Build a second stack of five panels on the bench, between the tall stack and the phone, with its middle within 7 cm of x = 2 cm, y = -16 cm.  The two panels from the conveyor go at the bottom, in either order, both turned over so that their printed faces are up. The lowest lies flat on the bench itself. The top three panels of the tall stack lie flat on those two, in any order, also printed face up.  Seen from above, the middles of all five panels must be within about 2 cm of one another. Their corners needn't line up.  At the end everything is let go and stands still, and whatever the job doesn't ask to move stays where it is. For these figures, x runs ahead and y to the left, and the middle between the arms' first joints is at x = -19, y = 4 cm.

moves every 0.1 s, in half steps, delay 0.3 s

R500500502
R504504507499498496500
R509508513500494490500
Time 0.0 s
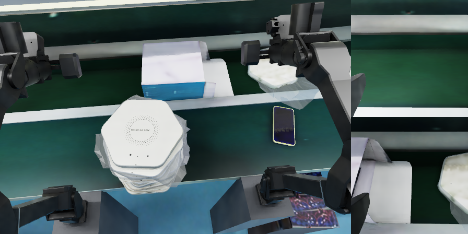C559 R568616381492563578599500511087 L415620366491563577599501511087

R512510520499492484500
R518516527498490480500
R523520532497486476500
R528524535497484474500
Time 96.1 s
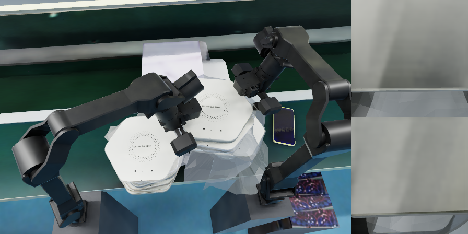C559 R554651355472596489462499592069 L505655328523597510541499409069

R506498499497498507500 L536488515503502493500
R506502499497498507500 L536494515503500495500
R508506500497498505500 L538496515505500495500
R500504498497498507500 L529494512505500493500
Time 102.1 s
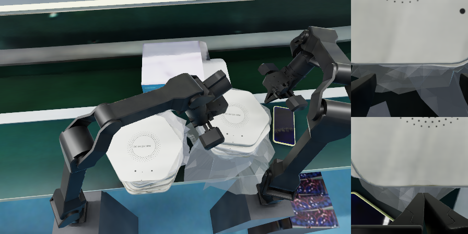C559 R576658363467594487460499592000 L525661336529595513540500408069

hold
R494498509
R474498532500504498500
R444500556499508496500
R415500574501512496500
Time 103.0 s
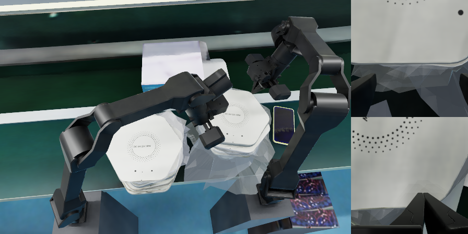C559 R564657374470595489466500594000 L525660336529595512540500408069

R433502522500506502500
R473502509
R495502503
hold
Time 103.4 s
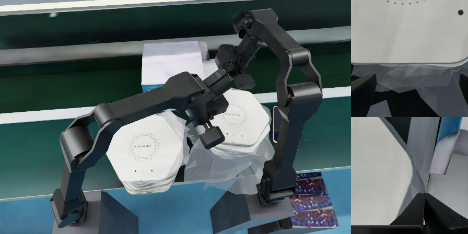C559 R542658385470595492473499596000 L525660336529595512540500408069

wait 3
R500510500 L498494500502500498500
R500518500 L498490500503500495500
R500524500 L498488498503500493500
R500522500 L496490499503500493500
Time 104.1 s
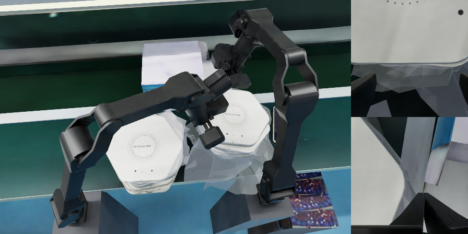C559 R540658385469595493474499596000 L525660336529595512540500408069

R500524500 L496490499503500493500
R500524500 L496490499503502493500
R503516493 L496490499503502493500
R503508485 L495490497501500494500
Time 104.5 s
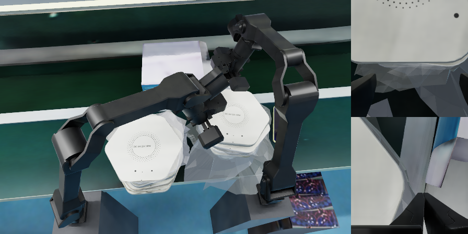C559 R540663385469595493474499596000 L525658335533593514540500409069

R505502483 L498490498503500493500
R507500482 L498490498503500493500
R506500480 L496490499503500493505
R506502480 L495490497503500493505
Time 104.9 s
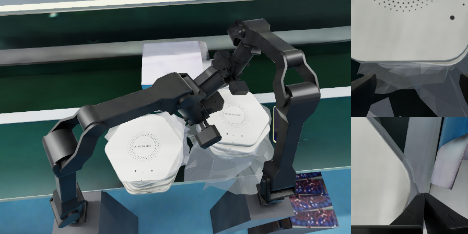C559 R540666384469595492474499597000 L524655335538591516540499408069

R503502483 L493492497503502493505
R502502487 L494492499503502493500
R501500496 L494490499503500493500
R501496504 L495490497503500493500
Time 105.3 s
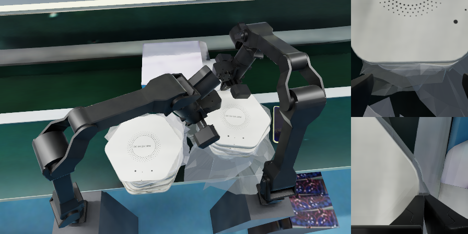C559 R541665380469595493474499597000 L523653335542589517540499408074

R496492511 L495492497503500493500
R496490513 L493492497503502493500
R498482509 L493492497503502493505
R499474504 L495492497503500493505
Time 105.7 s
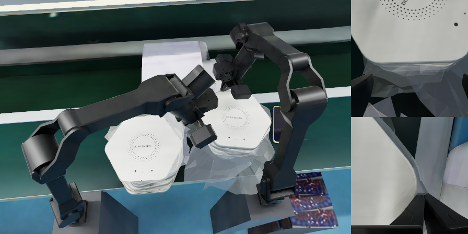C559 R541665380469595493474499597000 L522651335547586519539499408074

R498480502 L498496498
R500480502 L498496498501500496500
R500478502 L493494497501500496500
R498480502 L495494497
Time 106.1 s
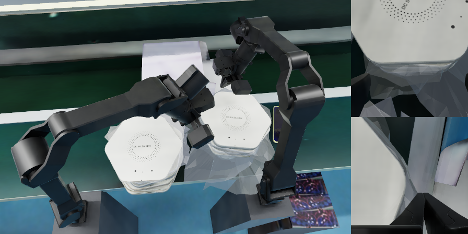C559 R541662382469595493474498597000 L521649334551584520539499408078

R498480500500500500514 L496494499501502496500
R498480500500500500514 L495494497503502495500
R500482500500500500513 L497496496
R500486498500500500515 L497496496502500498500
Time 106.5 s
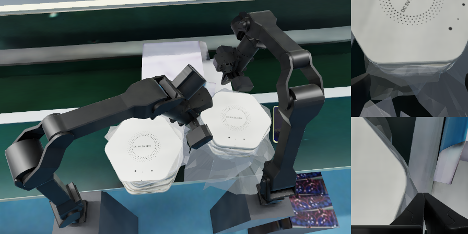C559 R541657382469595493474499597001 L520648334553582521538499408078

R500484500500500500519 L494496499501500496500
R500484498500500500507 L494496499
R500484498500500500515 L496496499501500496506
R500486500500500500519 L496496499503500495506
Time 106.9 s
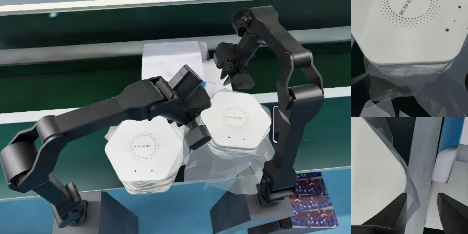C559 R541654382469595493474499597030 L520647333556580522538499407078

R500484500500500500508 L497498496
R500488498 L497498496
R500492498500500500519 L496498499502500498500
R500492500500500500519 L496498499
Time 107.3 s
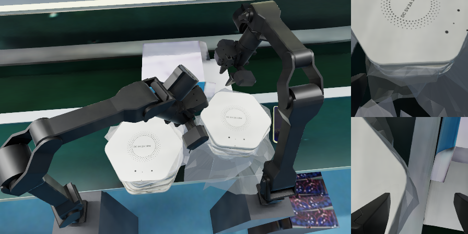C559 R541650382469595493474499597051 L519646333558578523538499407085

R500490500500500500507 L496498499502500498500
R500490498
R498492498 L498498498502502498500
R500492500
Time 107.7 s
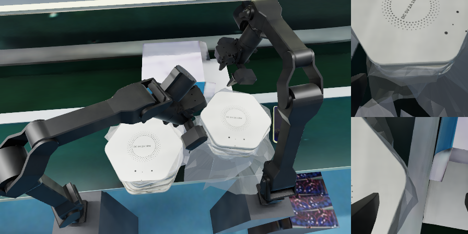C559 R541649382469595493474499597069 L518645333559577524538499407085

R500492500500500500519 L498498498
R500490500500500500519 L496500499500500498500
R500492500500500500508 L496500499
R500492500 L498498498502500498500
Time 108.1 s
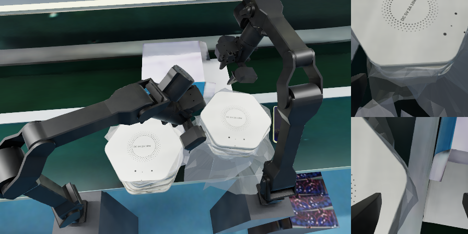C559 R541647382469595493474499597073 L518644333561576524537500407085

R500492498 L498498498
R500490500 L496500499
R500494498
hold
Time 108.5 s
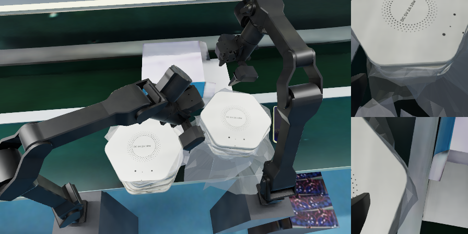C559 R541645382469595493474499597087 L517644332562575524537499407085

hold
hold
hold
hold
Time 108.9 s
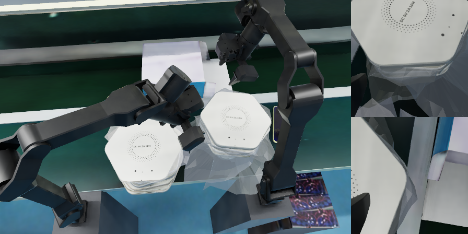C559 R541645382469595494475498597087 L517643332562574524537499407085

hold
hold
hold
hold
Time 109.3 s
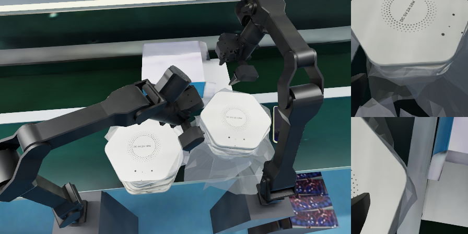C559 R541644382469595494475498597087 L517643332562575524537499407085

hold
hold
hold
hold
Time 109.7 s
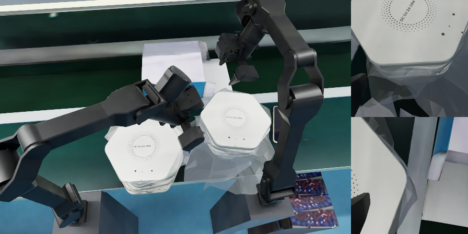C559 R541644382469595494475498597087 L517644332562575524537499407085

done
